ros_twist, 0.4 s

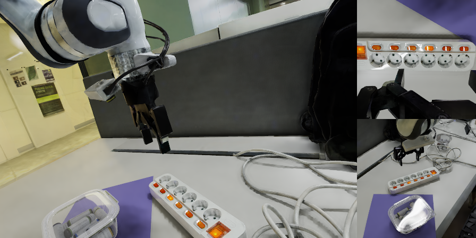R 523 -26 177, 0 0 -100, 48 88 0, 83. Camera 178 -322 352, 82 52 -25, 47 -85 -22

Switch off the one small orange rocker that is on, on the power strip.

twist: {linear: {x: 0.000, y: 0.000, z: -0.001}, angular: {x: 0.00, y: 0.00, z: 0.00}}
gripper: {position: 0.083}
